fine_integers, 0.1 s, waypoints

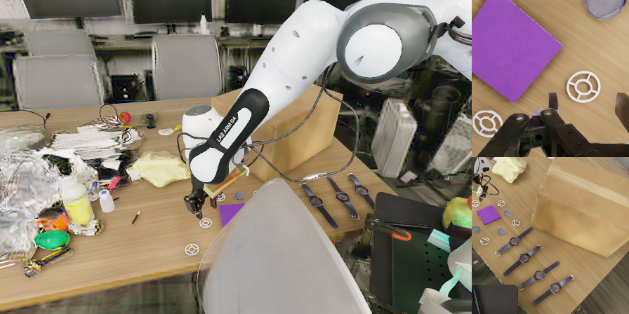R 663 -26 53, 0 -1 -100, 26 97 -1, 53. Camera 309 544 700, 35 -76 -55, -90 -43 3
66344,-2570,5344,-4131,-31139,195,5307

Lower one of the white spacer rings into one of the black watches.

66799,-2131,3944,-4224,-31068,-123,5306
